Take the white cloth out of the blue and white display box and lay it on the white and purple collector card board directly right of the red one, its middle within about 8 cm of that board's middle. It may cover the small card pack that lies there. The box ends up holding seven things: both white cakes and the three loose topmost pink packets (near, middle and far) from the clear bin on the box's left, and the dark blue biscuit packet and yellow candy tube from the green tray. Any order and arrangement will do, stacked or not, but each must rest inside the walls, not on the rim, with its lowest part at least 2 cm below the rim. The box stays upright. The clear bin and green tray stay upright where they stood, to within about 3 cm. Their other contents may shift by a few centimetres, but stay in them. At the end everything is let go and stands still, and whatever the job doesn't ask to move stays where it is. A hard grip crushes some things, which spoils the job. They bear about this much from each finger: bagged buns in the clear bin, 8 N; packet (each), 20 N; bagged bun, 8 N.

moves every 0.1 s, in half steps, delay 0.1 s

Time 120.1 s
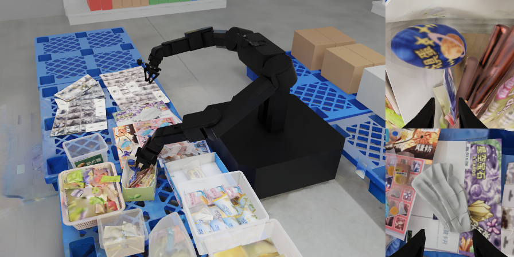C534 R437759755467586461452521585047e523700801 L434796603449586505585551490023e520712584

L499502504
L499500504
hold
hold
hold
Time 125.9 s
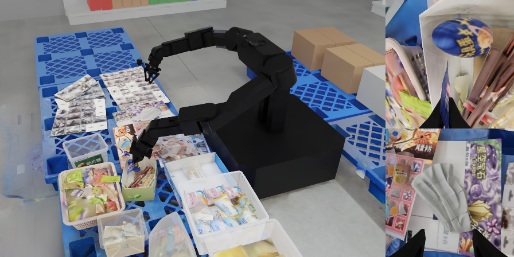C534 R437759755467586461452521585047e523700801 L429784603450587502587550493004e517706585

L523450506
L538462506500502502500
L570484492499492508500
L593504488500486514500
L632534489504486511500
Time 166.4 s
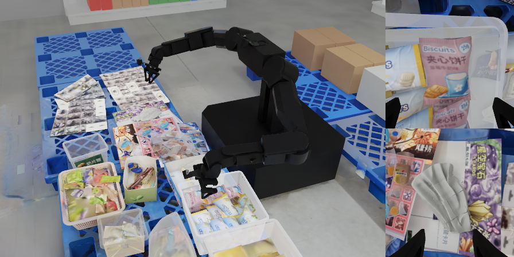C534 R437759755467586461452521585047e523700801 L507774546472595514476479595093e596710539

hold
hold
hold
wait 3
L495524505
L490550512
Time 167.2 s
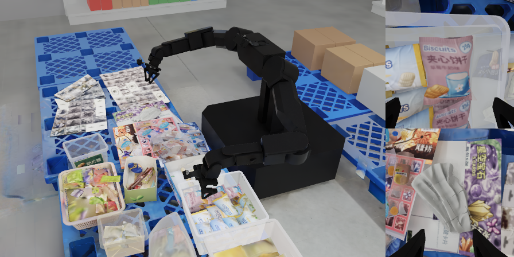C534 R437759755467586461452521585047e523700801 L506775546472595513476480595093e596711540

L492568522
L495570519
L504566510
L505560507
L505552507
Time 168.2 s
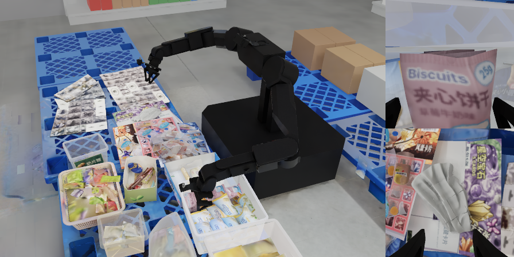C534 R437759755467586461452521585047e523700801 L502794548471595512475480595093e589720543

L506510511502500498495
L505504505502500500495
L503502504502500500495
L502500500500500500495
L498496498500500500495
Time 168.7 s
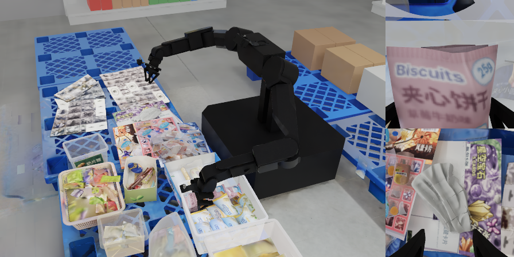C534 R437759755467586461452521585047e523700801 L503796549472595513475480595082e590721544

L500498498500500500495
L497496496500500502495
L498496498500500500495
L500498498500498500495
L498496498500500502495
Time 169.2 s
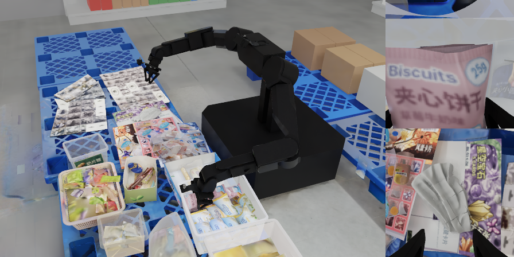C534 R437759755467586461452521585047e523700801 L504796549472595513475480595073e590721544

L498498498500500500495
L499498496500498500495
L500498498500500500495
L500500500500500500495
L500498498500500500507
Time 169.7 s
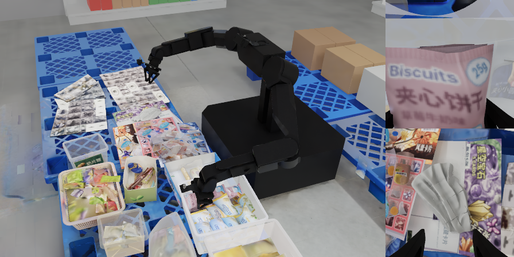C534 R437759755467586461452521585047e523700801 L503796549472595513475479595070e590721544

hold
hold
hold
L500474500
L500446500
L500410498
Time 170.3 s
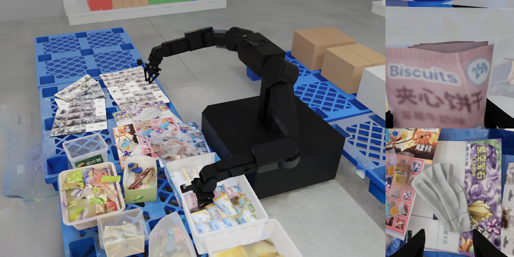C534 R437759755467586461452521585047e523700801 L505795550474596514474479594070e590720543

L491380495497502507500
L480370512495502507500
L478378536495502505500
L467418587492502501500
L460454619489502498500
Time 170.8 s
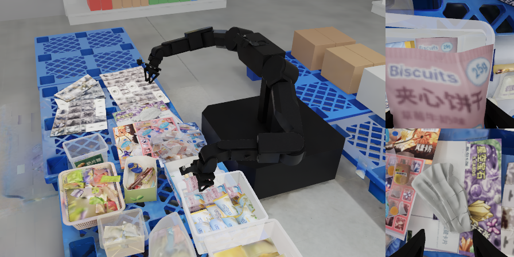C534 R437759755467586461452521585047e523700801 L504771552476597510469483594070e591713541

L454490652493508495500
L457508658493510493500
L469540615495508497500
L475570577496506501500
L494600534e474536527
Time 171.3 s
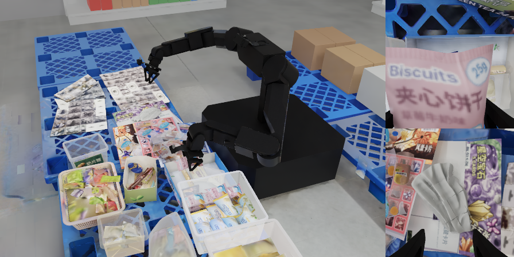C534 R437759755467586461452521585047e523700801 L494771581479598503470491595070e572721547

L508622511501498494500e494540523
L514622498499498492500
L508620501499498494500
L505594503
L506574499499498494500
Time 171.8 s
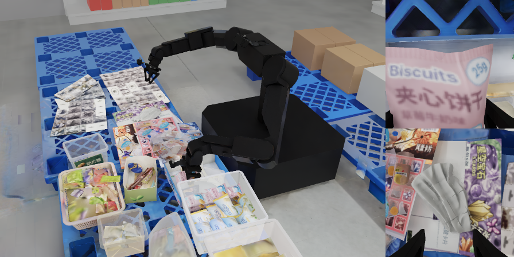C534 R437759755467586461452521585047e523700801 L493797584478598502470492595070e570731553

L506554497
L504544499
L507528503
L507516505e506514509
L505508505e505510505
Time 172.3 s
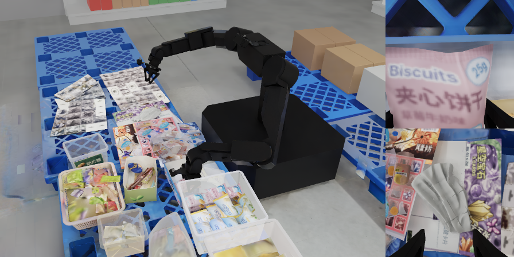C534 R437759755467586461452521585047e523700801 L494806583480598501470493595070e569735556

L503508506
L500504502
hold
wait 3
L500502500502500500514
L500500500500500500509
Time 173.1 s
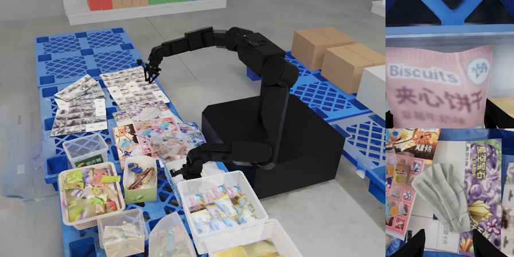C534 R437759755467586461452521585047e523700801 L494807584481598501470493595073e570736557

hold
hold
hold
hold
L500474502
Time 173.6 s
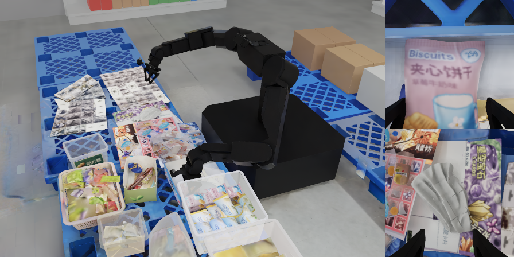C534 R437759755467586461452521585047e523700801 L494807584481598501470493595079e570736556

L500450502
L494408499
L490380490
L483360483497502507500
L490360492499504504500
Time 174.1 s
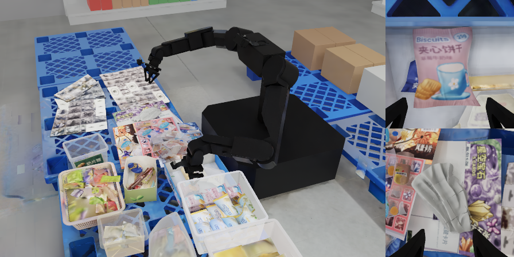C534 R437759755467586461452521585047e523700801 L496796586485599503468493594079e570732554

L516376473499504504495
L538390451499504504495
L570432423
L580462413498500500500e601420450
L594484410e606418459
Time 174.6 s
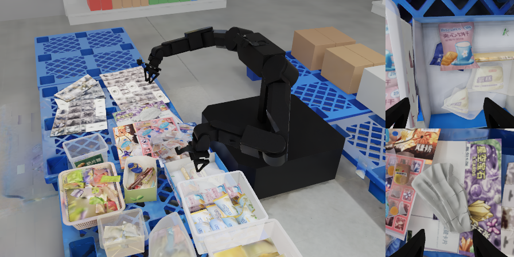C534 R437759755467586461452521585047e523700801 L504769576484599505470490595074e580715543

L599494405495502495500
L592504421499500494500
L578506425
L550516451
L531526466
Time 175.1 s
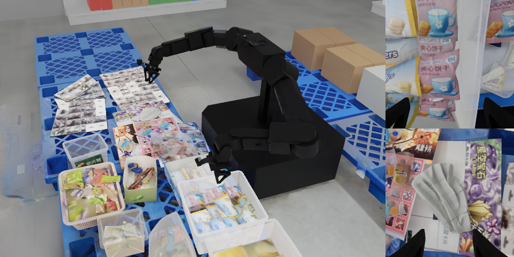C534 R437759755467586461452521585047e523700801 L525769558486599505472492596074e601699537

L510516486
L509506492
L503500493
L503500493
L503500493
L503500493
L501500496
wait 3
L505512505513504504500
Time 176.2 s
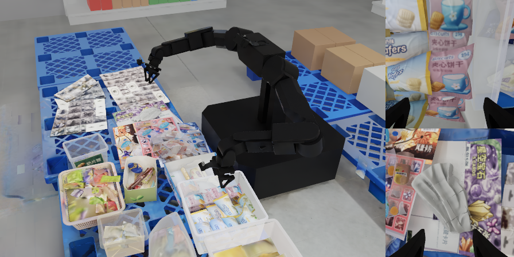C534 R437759755467586461452521585047e523700801 L527772555487599504471492595074e604698537

L512526510526508508500
L515550495513500502500
L505564491
L495562507
L494558521
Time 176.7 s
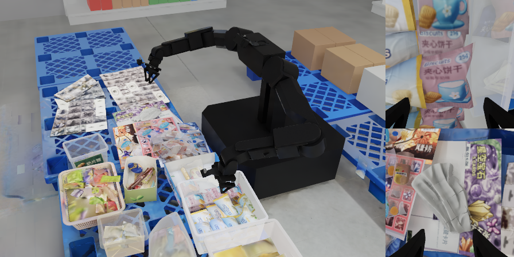C534 R437759755467586461452521585047e523700801 L527781557482597515474480595074e605700537

L501552508
L500546502
L503540504495502497500
L505534505493502495500
L506520509
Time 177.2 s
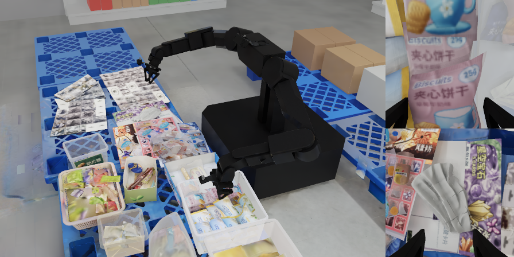C534 R437759755467586461452521585047e523700801 L526790557483598514474482595074e602707538

L504514510
L504512510500502498495
L504512510500502498495
L505510507500502498495
L505508505500500498495
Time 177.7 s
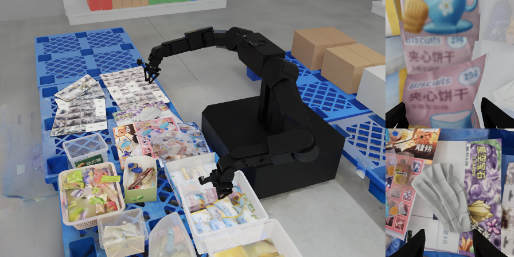C534 R437759755467586461452521585047e523700801 L526792558483598513474483595069e601708539

L503506506500500498495
L503504506502502498495
L501504506502502500495
L500502502500500500495
L502502502500500498495
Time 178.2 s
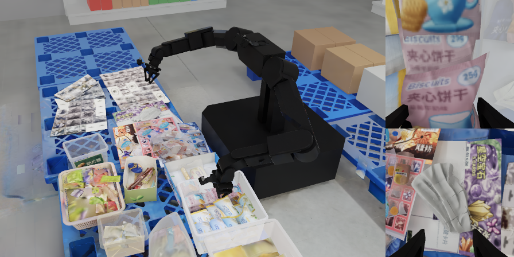C534 R437759755467586461452521585047e523700801 L526792558484598512474484595061e601708539

L503502504500500500495
L501502504500500500495
L503502504502500500507
L501500504
hold
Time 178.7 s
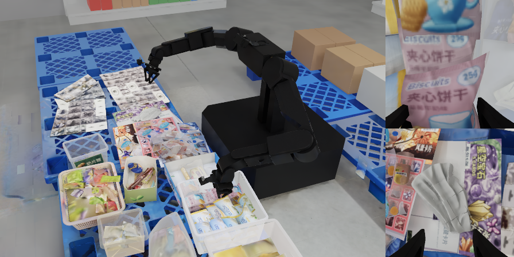C534 R437759755467586461452521585047e523700801 L526793558484598512474484595061e601708539

hold
L502472502
L502444500
L497402494
L490366488497502505500
L467354500492500512500
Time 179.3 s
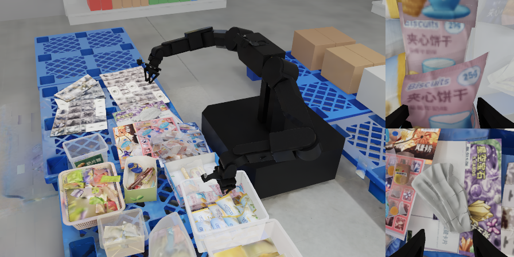C534 R437759755467586461452521585047e523700801 L531785560491598515473483595061e602705538

L456360518492500514500
L444410573492502510500
L429450604487500508500
L418480648495506507500
L428490643494506503500
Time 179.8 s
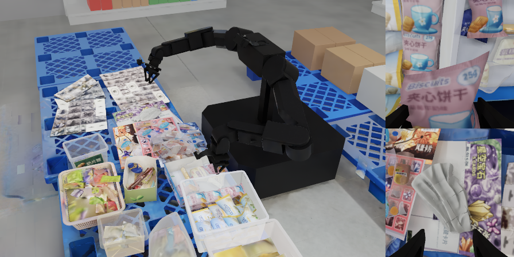C534 R437759755467586461452521585047e523700801 L521766572490599505466492594061e594705538

L447526589497506505500
L461566545497504507500
L492600503e491542520
L500616490497494496500e503546520
L494608489
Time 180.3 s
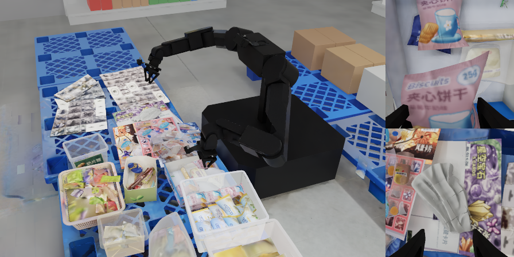C534 R437759755467586461452521585047e523700801 L512782591487599503470493595061e575721546

L492606489
L491584485
L491564481
L486540480
L489530484
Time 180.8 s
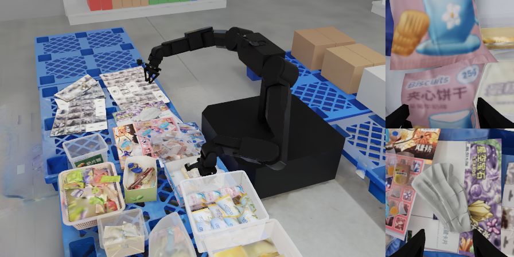C534 R437759755467586461452521585047e523700801 L513805592488599503471494595061e576731552

L494514487
L489498486
L483488487
L483488487
L483488487
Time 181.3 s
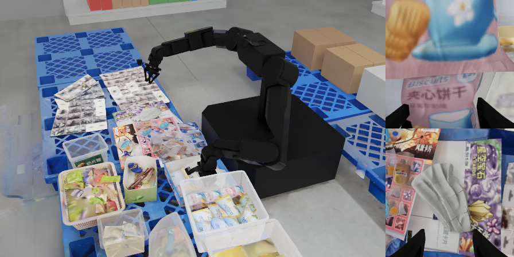C534 R437759755467586461452521585047e523700801 L514809592490599503470494595061e576733553

L483488487
L486490488
L492494491
L497496494
L497496494
L497496496
L496496499
L496496499
L496496499
hold
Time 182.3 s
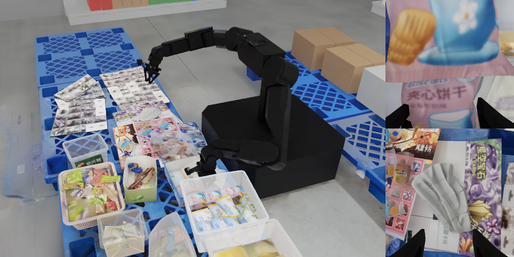C534 R437759755467586461452521585047e523700801 L513809591489599503469494595061e576733553

hold
hold
L500500500500502500514
L500500500500502500509
hold
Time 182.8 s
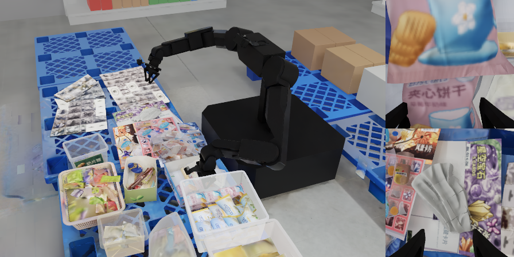C534 R437759755467586461452521585047e523700801 L512808591489599503469494595069e576733553

hold
hold
hold
L502476502
L502448500
L496408499500502502500
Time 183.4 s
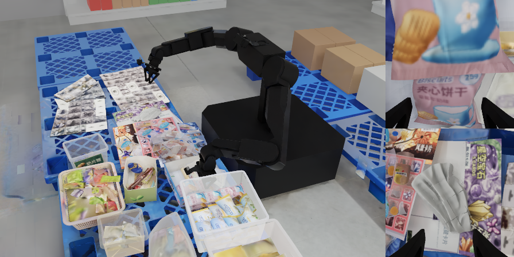C534 R437759755467586461452521585047e523700801 L513806591490600503468494595070e575731552

L496384501502504502500
L496370503504506501500
L500368500506506499500
L524386475508506497509
L548404451508504497509
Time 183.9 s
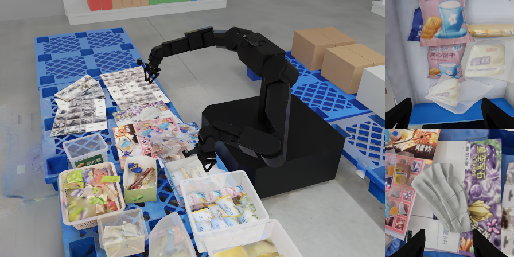C534 R437759755467586461452521585047e523700801 L513778590495600507470491595072e576717544

L575444418503500495505
L584478412503502495500e612418466
L596500408505500491500e612418478
L600506401502500487500
L593518415504498487500
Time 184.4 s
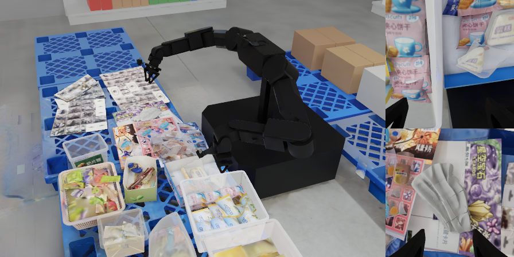C534 R437759755467586461452521585047e523700801 L531766571499599514475486596078e598698536

L576524413501494492500
L551536446501494492500
L531544468497494494500
L511530494
L511518502
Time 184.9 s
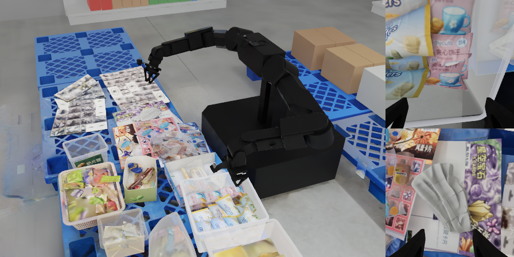C534 R437759755467586461452521585047e523700801 L543771557501599515472486595078e610688536

L507512503
L505510503
L507510503
L505510503
L507510503
L504506501
hold
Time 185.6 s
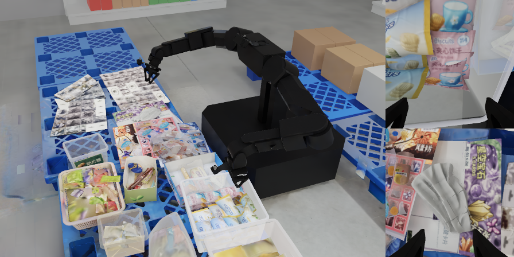C534 R437759755467586461452521585047e523700801 L544773557503599515472486595078e609689536

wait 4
L512524508500506498500
L523550516500512498500
L521572527504506497500
L508576525
L500564514
